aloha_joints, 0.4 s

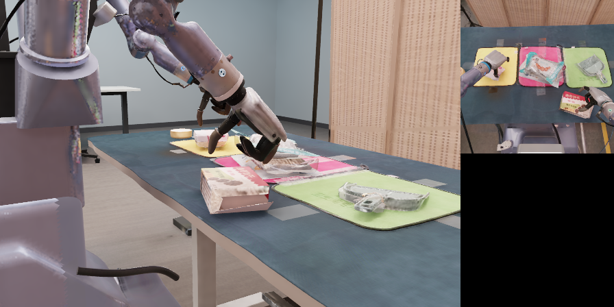R joints 37 -66 5 -132 -22 69 -28, 280 -209 87, 1 82 -57, 96 -18 -24, 98, tips -44 66 134, -52 154 134, -60 80 103, -62 71 73, -74 69 56. L joints -53 -67 -10 -92 42 32 46, 462 219 86, -5 -13 -99, 91 -42 1, 99, tips 4 60 143, 13 149 149, 30 78 108, 41 74 87, 54 72 71. Camera -102 -858 246, 48 85 -20, 87 -49 0
[-0.929, -1.170, -0.182, -1.612, 0.730, 0.559, 0.808, 0.96, 0.004, 0.060, 0.143, 0.013, 0.149, 0.149, 0.030, 0.078, 0.108, 0.041, 0.074, 0.087, 0.054, 0.072, 0.071, 0.644, -1.160, 0.088, -2.309, -0.382, 1.200, -0.481, 0.95, -0.044, 0.066, 0.134, -0.052, 0.154, 0.134, -0.060, 0.080, 0.103, -0.062, 0.071, 0.073, -0.074, 0.069, 0.056]

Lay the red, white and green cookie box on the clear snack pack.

[-0.896, -1.153, -0.150, -1.611, 0.748, 0.588, 0.837, 1.00, 0.004, 0.061, 0.143, 0.013, 0.149, 0.149, 0.030, 0.078, 0.108, 0.041, 0.074, 0.087, 0.054, 0.072, 0.071, 0.643, -1.160, 0.087, -2.310, -0.382, 1.200, -0.481, 1.00, -0.043, 0.066, 0.133, -0.052, 0.153, 0.134, -0.059, 0.080, 0.103, -0.062, 0.071, 0.073, -0.074, 0.069, 0.056]
